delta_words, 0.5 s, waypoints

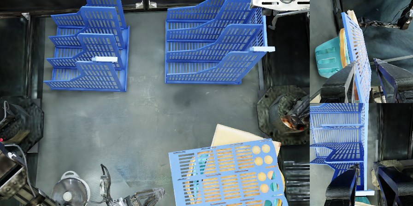R 286 691 381, 1 97 24, 100 -1 -1, 21. L 12 859 -67, 85 8 52, 15 -98 -10, 28. Camera 1044, 0 98 21, 100 0 0

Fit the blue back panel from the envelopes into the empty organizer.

R right 1 down 1 tipaway 0 open 1 L right 4 down 31 near 46 tipaway 14 ccw 3 tipleft 2 open 1
